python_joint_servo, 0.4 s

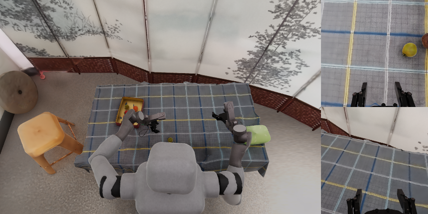R joints -7 21 22 -116 -4 52 41, 471 -354 259, 80 17 -57, 23 -97 4, 70. L joints -36 28 52 -78 7 30 -62, 446 49 86, 5 -51 -86, -100 -9 -1, 54. Camera -103 32 1397, 48 -1 -88, -2 -100 -1
right.servo_j([-0.122, 0.375, 0.390, -2.032, -0.077, 0.903, 0.723])
right.gripper.move(0.070)
left.servo_j([-0.634, 0.484, 0.907, -1.357, 0.114, 0.529, -1.079])
left.gripper.move(0.054)

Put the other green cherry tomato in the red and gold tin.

left.servo_j([-0.725, 0.401, 1.033, -1.295, 0.165, 0.348, -1.209])
